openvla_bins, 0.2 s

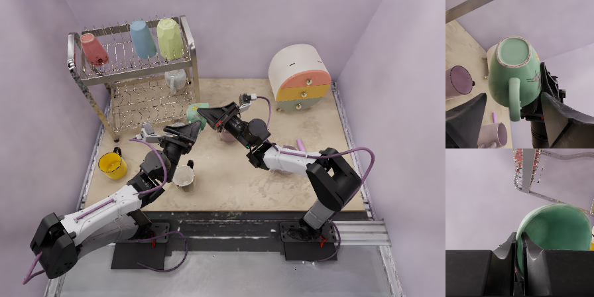R -66 -124 796, -73 -68 7, -9 20 98, 6. L -97 -68 805, 25 -88 41, 35 -32 -88, 68. Camera 954, 1 -49 -87

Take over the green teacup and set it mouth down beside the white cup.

128 128 128 128 128 128 0 128 128 128 128 128 128 195
